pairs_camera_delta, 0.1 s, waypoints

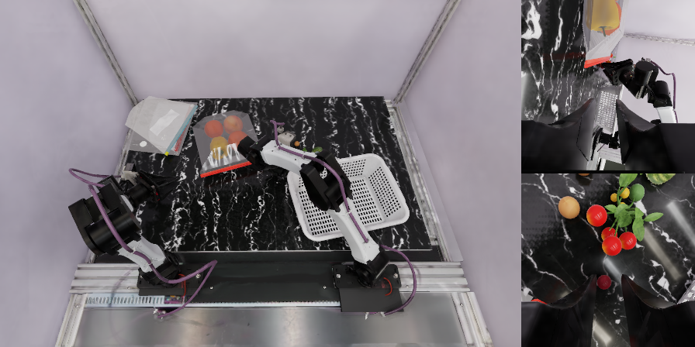R 87 -24 1087, 54 -10 84, 78 44 -45, 30. L -297 26 970, 62 -53 58, 13 -66 -74, 26. Camera 948, -1 -51 -86

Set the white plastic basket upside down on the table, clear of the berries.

R: position x=+3 y=-36 z=-63 rotation rx=+0.3 ry=+0.0 rz=+0.4 grip=+1 | L: position x=+0 y=+0 z=+0 rotation rx=-0.3 ry=+0.2 rz=-0.1 grip=-1
